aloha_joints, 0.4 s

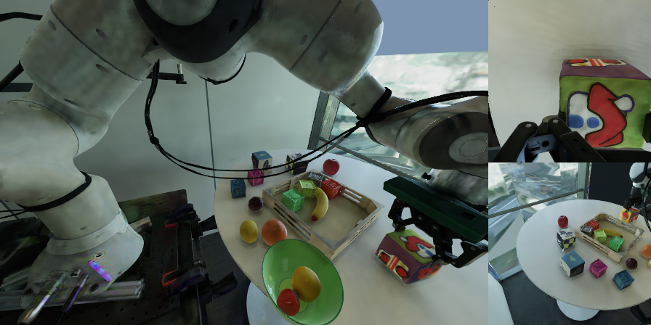R joints -12 50 -15 -74 11 121 -18, 686 -294 77, -3 -2 -100, 15 99 -3, 69. Camera 226 -364 427, 33 81 -48, 93 -36 2
[-0.212, 0.867, -0.264, -1.284, 0.198, 2.109, -0.320, 0.78]

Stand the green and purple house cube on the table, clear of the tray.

[-0.238, 0.926, -0.242, -1.224, 0.224, 2.120, -0.348, 0.32]
